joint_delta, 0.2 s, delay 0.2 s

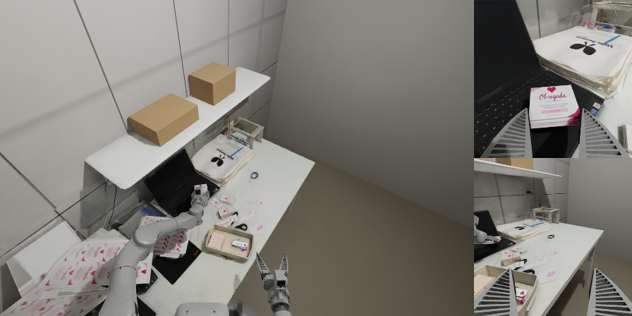R joints -126 6 8 -164 4 -16 8, 347 -258 236, 94 0 -33, 0 -100 -1, 119. L joints -26 19 119 -61 -120 -10 37, 809 130 73, 82 5 -57, 7 -100 0, 80. Camera -63 -61 1311, 70 -3 -72, -1 -100 3

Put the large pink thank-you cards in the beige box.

L473526502448505493524482
